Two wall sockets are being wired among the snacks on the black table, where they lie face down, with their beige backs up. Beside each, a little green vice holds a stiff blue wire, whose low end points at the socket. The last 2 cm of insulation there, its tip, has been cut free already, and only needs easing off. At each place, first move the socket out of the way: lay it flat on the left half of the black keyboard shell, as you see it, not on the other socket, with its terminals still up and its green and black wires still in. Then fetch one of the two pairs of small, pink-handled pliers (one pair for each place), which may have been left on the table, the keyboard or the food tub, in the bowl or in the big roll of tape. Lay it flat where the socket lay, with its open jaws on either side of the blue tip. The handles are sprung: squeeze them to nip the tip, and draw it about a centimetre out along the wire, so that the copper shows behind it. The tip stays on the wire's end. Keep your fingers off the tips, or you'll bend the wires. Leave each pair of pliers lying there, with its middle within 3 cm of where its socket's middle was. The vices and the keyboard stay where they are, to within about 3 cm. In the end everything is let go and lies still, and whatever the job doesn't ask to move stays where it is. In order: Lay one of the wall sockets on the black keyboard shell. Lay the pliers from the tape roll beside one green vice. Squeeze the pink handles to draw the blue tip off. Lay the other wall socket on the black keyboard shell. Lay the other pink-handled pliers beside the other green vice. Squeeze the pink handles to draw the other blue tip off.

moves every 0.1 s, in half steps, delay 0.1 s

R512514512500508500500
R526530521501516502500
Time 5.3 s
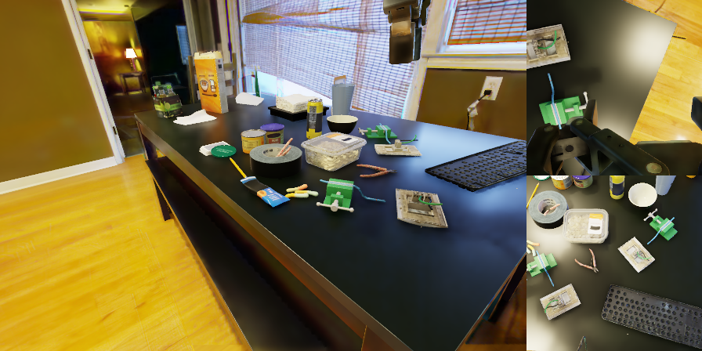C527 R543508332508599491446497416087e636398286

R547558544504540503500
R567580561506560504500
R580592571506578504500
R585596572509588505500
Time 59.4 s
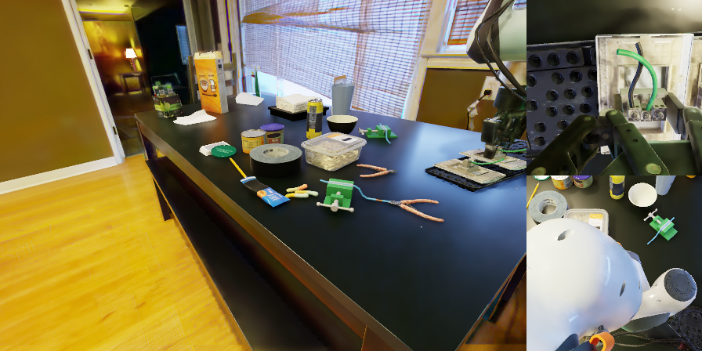C527 R648571404498600497406497467043e623413346

R512520516505494497490
R511512515505494497490
R511506515505496497490
R509504514505496497490
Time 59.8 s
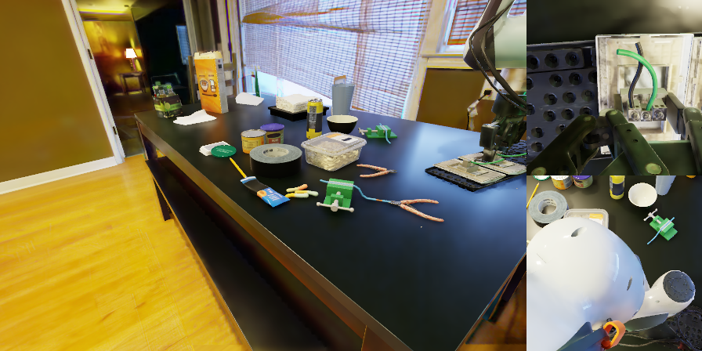C527 R648574405498600497406497466043e623414348

R509504514505496497490
R507504510505496497490
R507504506
R504504503
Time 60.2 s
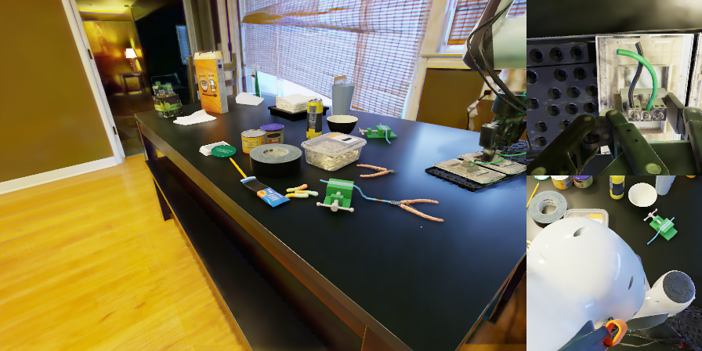C527 R649574406499600499406499465043e623415349

hold
hold
hold
R500500500500500500521
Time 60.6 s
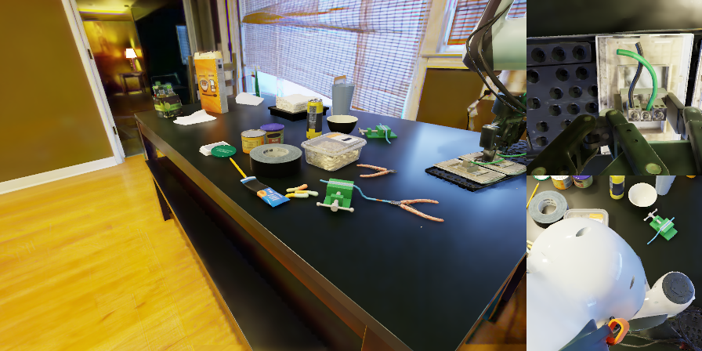C527 R649574406499600499406499465043e623415349

R500500500500500500521
R500500500500500500521
R500500500500500500515
R499500498500500500506
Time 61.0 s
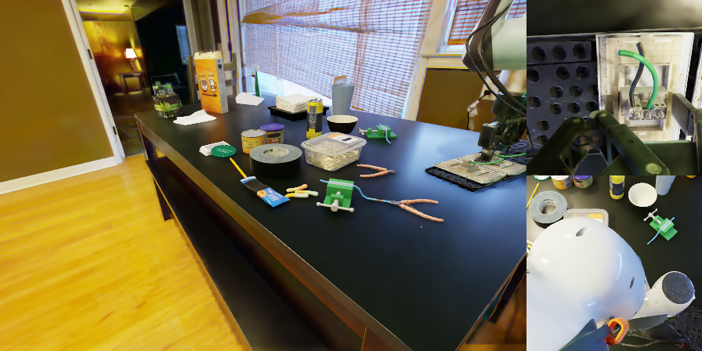C527 R649574406499600500407499465061e623415349

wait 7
R499474498
R499450498
R464420504500498500500
R424396503498496501500
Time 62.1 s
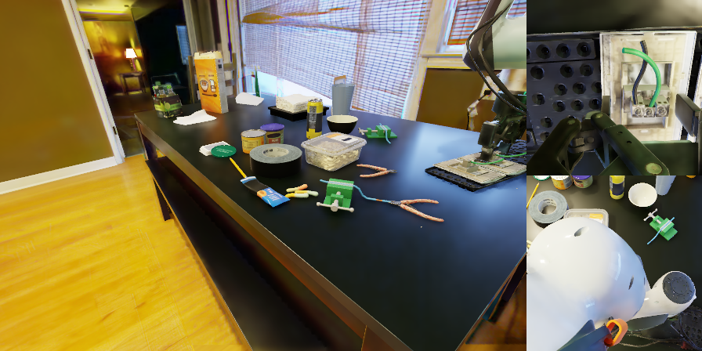C527 R650573408500600500407500464063e622414348

R366410502497486504500
R330432497495478504500
R315460493495470503464
R319480493494466501464
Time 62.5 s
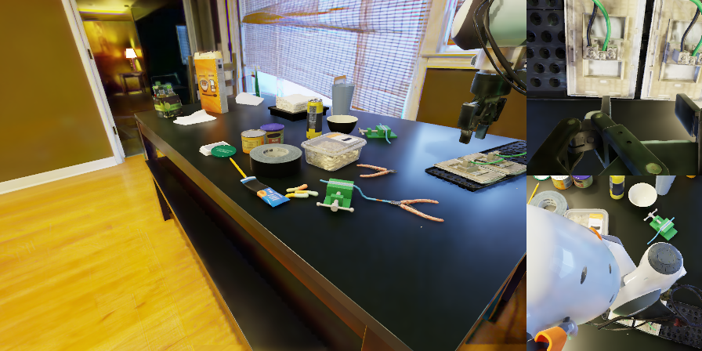C527 R632562412499600502411500455062e618409339

R326490496495462498467
R329492504495458498476
R333492513494458496485
R334496519496460495494
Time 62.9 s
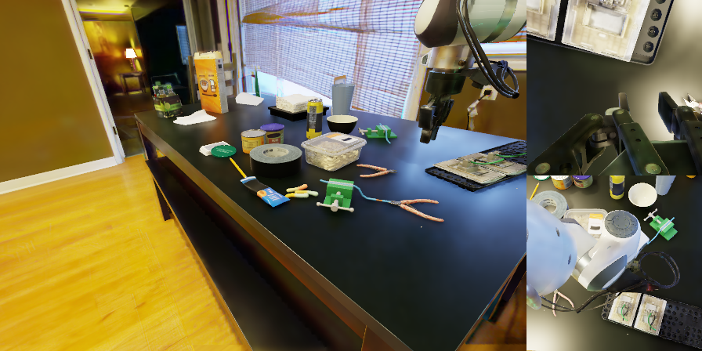C527 R604560413497600502423499436030e611408337

R342510522495464494500
R348524521495468494500
R393548518494480492500
R435566513494488492500
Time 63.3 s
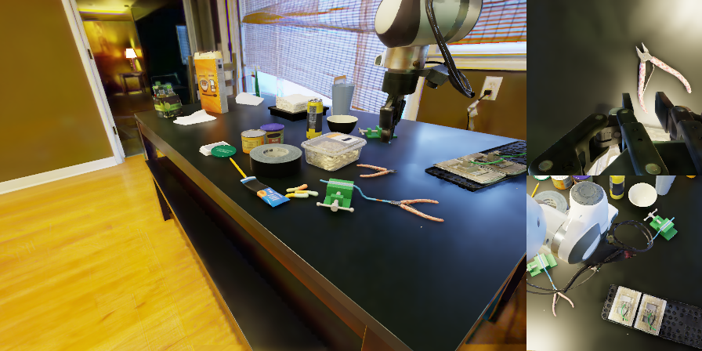C527 R578560415496600501437499422027e603411338

R476556509496496491500
R497536508497500493500
R501514511
R500500509
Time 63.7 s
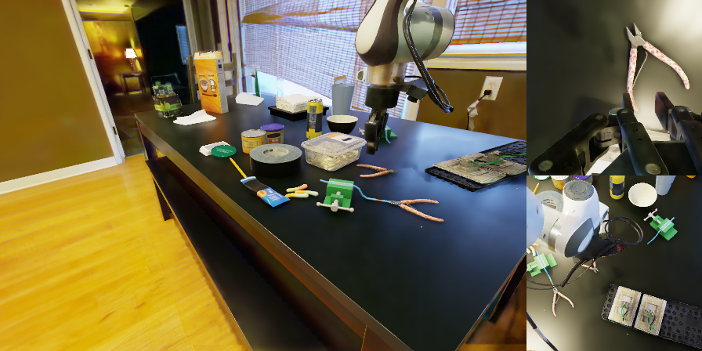C527 R573568416498600499441498419027e598417343

R499496507
R503496505
R504498503
R504498500
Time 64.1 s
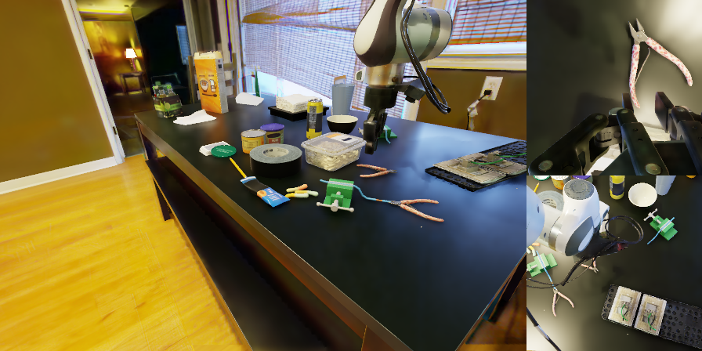C527 R572568417498600500441499419027e597417343

R504500498
R504500498
R504500498
hold
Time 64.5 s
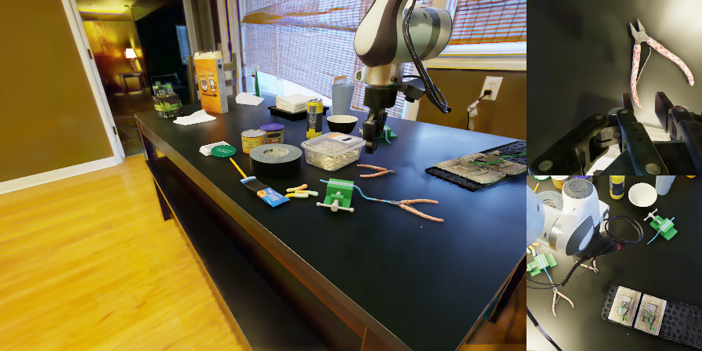C527 R572568417499600500440499420027e597417343

hold
hold
hold
hold
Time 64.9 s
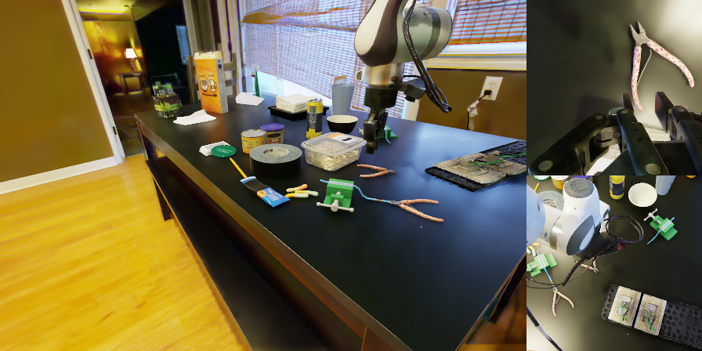C527 R573568417500600499440499420027e597417343

R500520500
R502534499
R503546501
R500538504
R497536508
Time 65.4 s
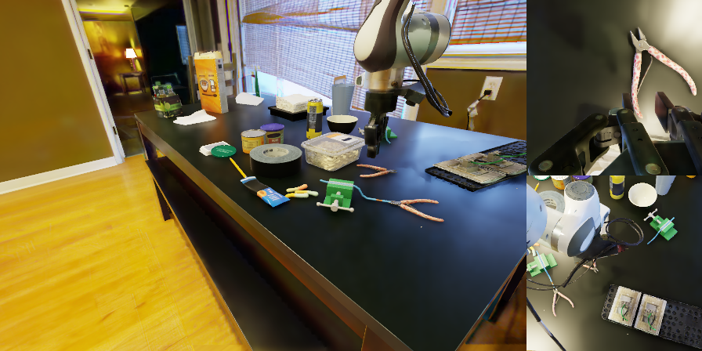C527 R574571416501600497440499420027e596419345

R494530510
R491528509504500505500
R491526509504500505500
R491526509505500506500
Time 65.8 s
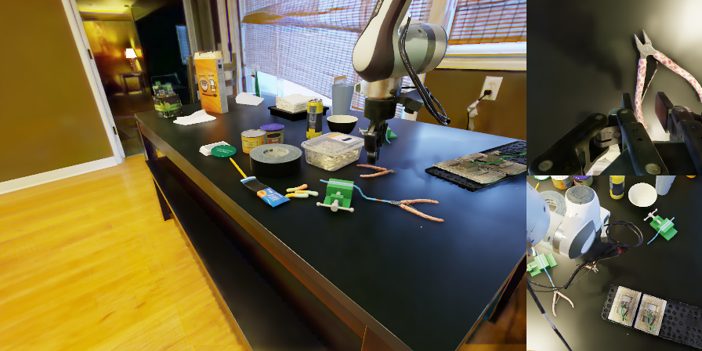C527 R575576416502600497441499420027e595422347

R491524509503500507500
R493524508503502507500
R493518508503502507500
R493512508503500507500
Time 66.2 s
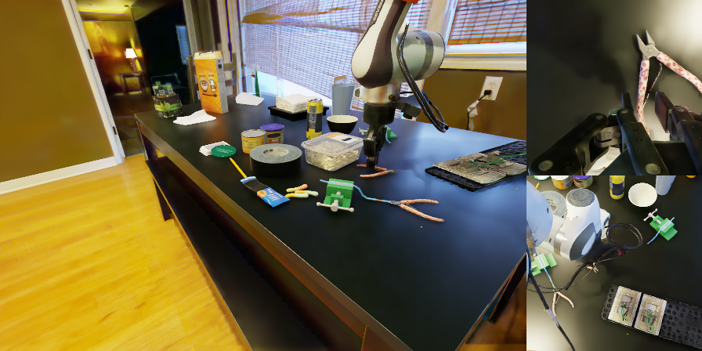C527 R575579416503600497440499420027e594424348

R490508507503500507500
R490504507503500507500
R490504507505500506500
R491504504505500506500
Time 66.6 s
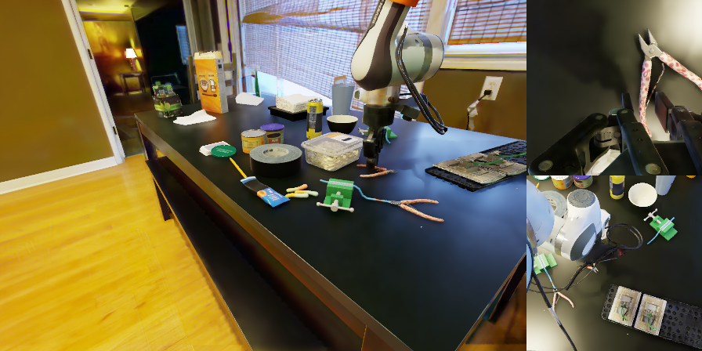C527 R574579416502600497440499420027e594424349

R495504503503498505500
hold
hold
hold
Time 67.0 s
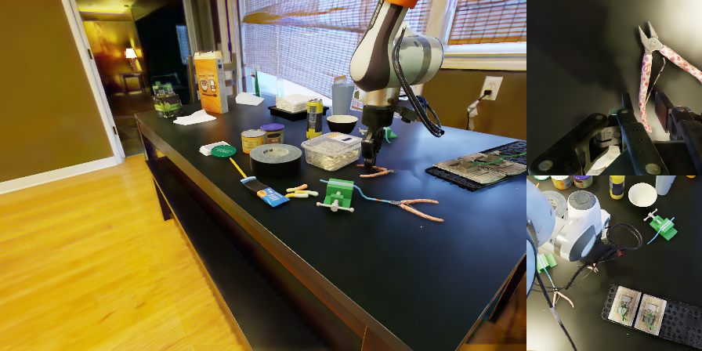C527 R573580417500600499440499420027e594425350

hold
R498498496
R500498496
hold
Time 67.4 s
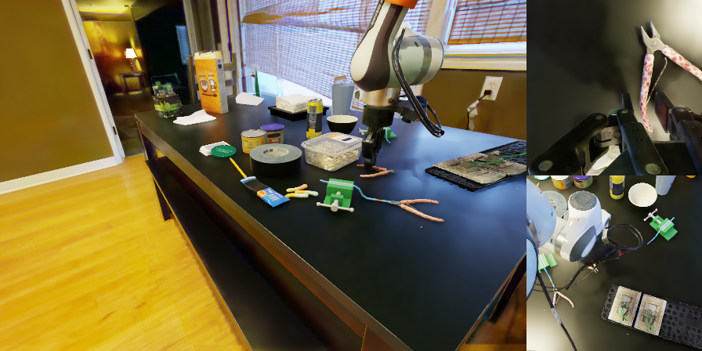C527 R573580417500600499441499419027e594425350

hold
hold
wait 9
R500498500500502500472
R500498500500500500472
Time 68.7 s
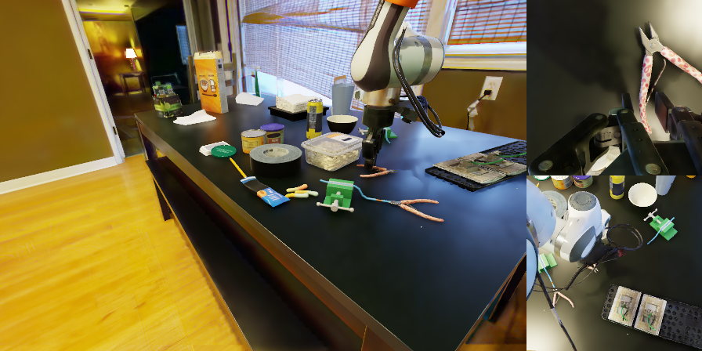C527 R573580417500600499441499419026e594425350

R500498500500500500475
R500500500500500500484
R500500500500500500493
R500500500500500500493
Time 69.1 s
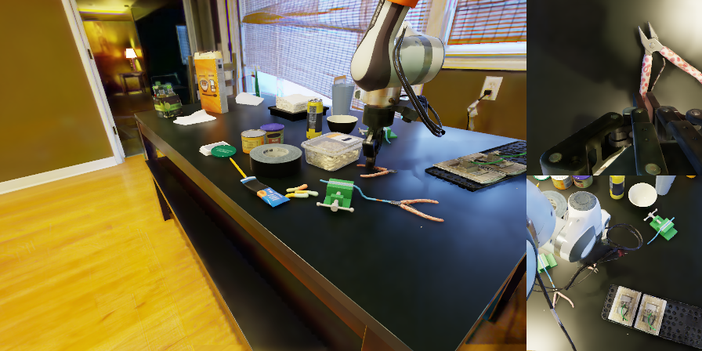C527 R573580417500600499441499419006e595424349

R500500500500500500493
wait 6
R500476500
R500452500
R506420504500472500493
R515396504498446501493
R533398513497420499493
R552410522497408499493
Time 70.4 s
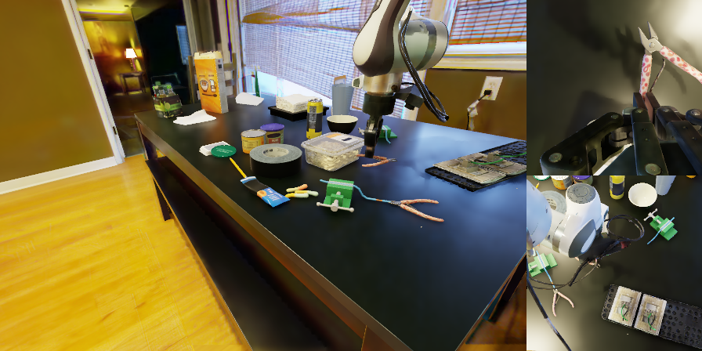C527 R573570419498600501454500411006e598419346

R567438530496400500493
R572462535495398498493
R569484538495396498493
R565496544495394498493
